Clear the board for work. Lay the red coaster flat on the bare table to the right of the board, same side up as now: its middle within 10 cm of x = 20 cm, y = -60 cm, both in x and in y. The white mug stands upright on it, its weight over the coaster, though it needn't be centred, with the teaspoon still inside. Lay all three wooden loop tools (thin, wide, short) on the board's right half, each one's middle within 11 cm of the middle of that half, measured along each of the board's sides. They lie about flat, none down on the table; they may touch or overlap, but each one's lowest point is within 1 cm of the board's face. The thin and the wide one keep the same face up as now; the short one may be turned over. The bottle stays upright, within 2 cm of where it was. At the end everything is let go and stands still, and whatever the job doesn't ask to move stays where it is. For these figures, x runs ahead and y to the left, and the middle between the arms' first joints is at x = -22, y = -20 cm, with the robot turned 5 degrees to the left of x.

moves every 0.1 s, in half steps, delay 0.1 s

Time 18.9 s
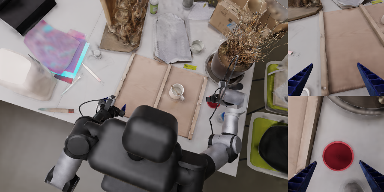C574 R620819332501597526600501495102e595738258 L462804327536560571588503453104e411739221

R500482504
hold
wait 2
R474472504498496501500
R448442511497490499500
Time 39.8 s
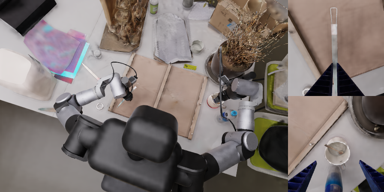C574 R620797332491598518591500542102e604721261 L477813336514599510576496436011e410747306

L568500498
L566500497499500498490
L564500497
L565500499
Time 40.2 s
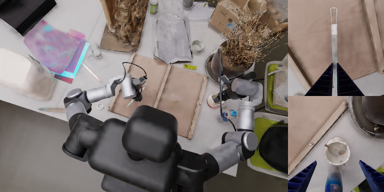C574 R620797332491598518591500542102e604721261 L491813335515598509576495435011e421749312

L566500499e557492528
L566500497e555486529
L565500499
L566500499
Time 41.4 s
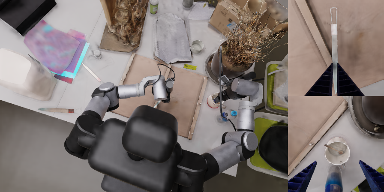C574 R620797332491598518591500542102e604721261 L533815332516598509577493436011e459745317

L546544501e551486492
L529550503e541486494
L521548504
L509538501
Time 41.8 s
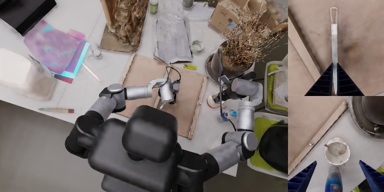C574 R620797332491598518591500542102e604721261 L542825332516598509577493436011e469743315

L501526502
L497514503500500500516
L498506501500500500516e502494506
L500502500500500500512e502492506
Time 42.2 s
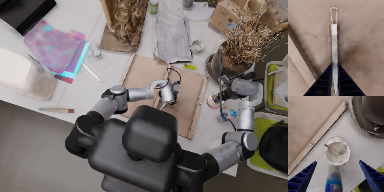C574 R620797332491598518591500542102e604721261 L542828331516598508577492436024e471743313

L500500504
hold
hold
hold
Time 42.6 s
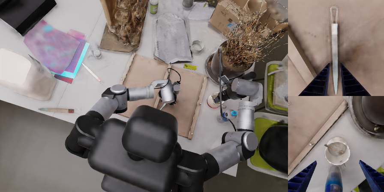C574 R620797332491598518591500542102e604721261 L542828332516598508577493436025e470742314

L498482501
L498464501
L489444500
L477434497
L486460497
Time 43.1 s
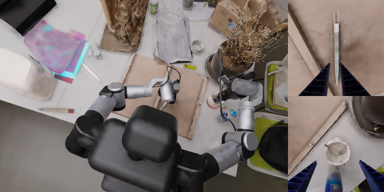C574 R620797332491598518591500542102e604721261 L540820332515598509577494437025e468741317

L500488496e496490510
Le500490506
hold
hold
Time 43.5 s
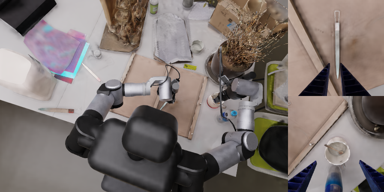C574 R620797332491598518591500542102e604721261 L539817332516598509577493436025e465740320

hold
L474494511501490502513
L450486521503482501513
L441490524503482501507
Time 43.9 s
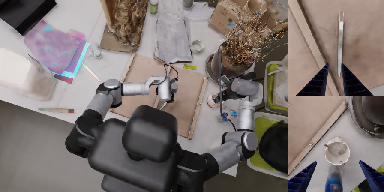C574 R620797332491598518591500542102e604721261 L535816333515598510580494440034e462740321

L442494522503482501500
L440498523503480501500
L440498523503480501500
L440500523503480501500
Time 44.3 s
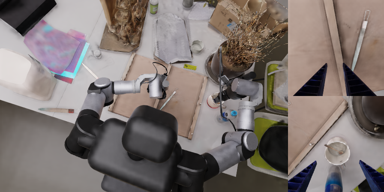C574 R620797332491598518591500542102e604721261 L522815338512598514588496453038e451741323

L441500524503482501500
L440500523503482501500
L441500524503480501500
L440500523503480501500
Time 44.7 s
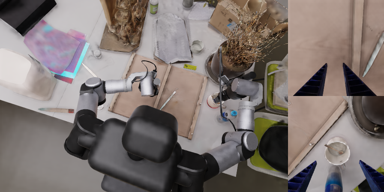C574 R620797332491598518591500542102e604721261 L508815344509598518595497468038e439741323

L439500525503480501500
L438500523503480501500
L439500525503480501500
L438500523503480501500
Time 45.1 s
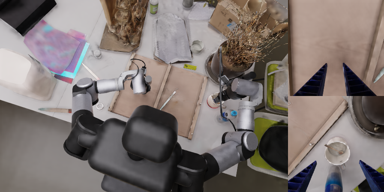C574 R620797332491598518591500542102e604721261 L497815349506598520598499480038e431741322

L441500524503480501500
L441500524503480501500
L441498524503480501500
L441500524503480501500
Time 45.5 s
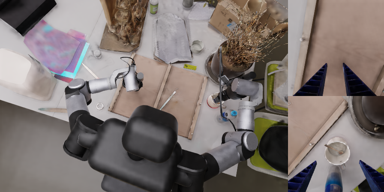C574 R620797332491598518591500542102e604721261 L484815354501597523600500495038e422739321

L441500524503480501500
L440500523503480501500
L440500523502480499500
L440500523502480499500
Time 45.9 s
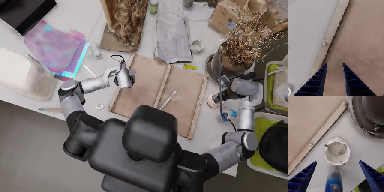C574 R620797332491598518591500542102e604721261 L470815360497597525599500512038e414737318

L439500525503480501500
L438502523503480501500
L438502523503478501500e476500484
L438500523501478502500e479500485
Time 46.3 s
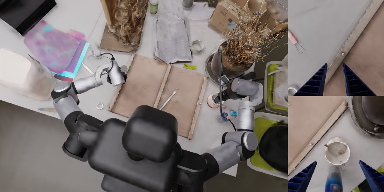C574 R620797332491598518591500542102e604721261 L459814365493596526597500525038e408735316

L436500524501480502500
L436500524503480501500
L436502524503478501500
L438502523503478501500
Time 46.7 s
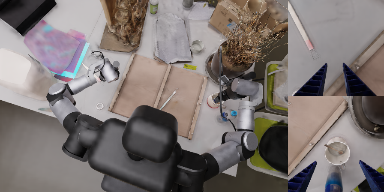C574 R620797332491598518591500542102e604721261 L446814370488596526592501539038e403734314

L436500524503478501500
L436502524503480501500
L437502526503480501500
L438504523501478502500
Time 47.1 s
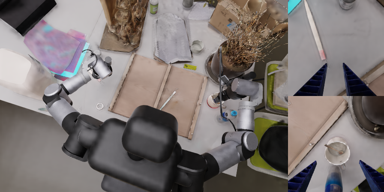C574 R620797332491598518591500542102e604721261 L433815375483595526585501552038e400732312

L438506523501478502500
L444510521503480501500e500508494
L451512518503484501500e501510493
L464512513500488500500
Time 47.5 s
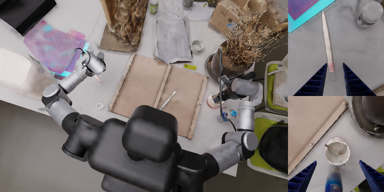C574 R620797332491598518591500542102e604721261 L421816380479595525577501564038e400732312

L480506508500492500500
L486506508502494499500
L486510508
L482510508500496500500
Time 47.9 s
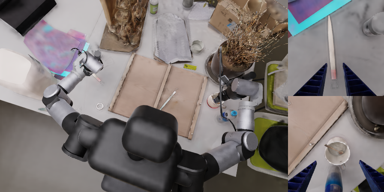C574 R620797332491598518591500542102e604721261 L416818382477594524574500568038e400732312

L484508504500494500500
L492506506
L493506505
L492504506500498500500
